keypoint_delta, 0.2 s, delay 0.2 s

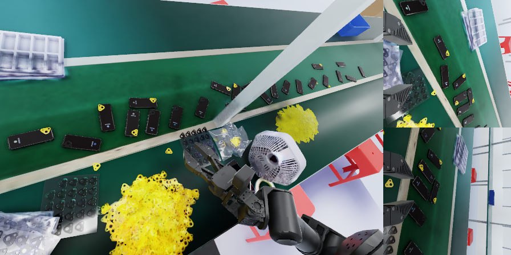R 205 560 193, -55 42 72, 80 0 60, 43. L -250 510 -34, 13 67 73, 99 -2 -16, 75. Camera 691, 31 85 42, 94 -34 0

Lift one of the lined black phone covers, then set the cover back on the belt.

R479504492501493504492493500 L495508522500505494510504499
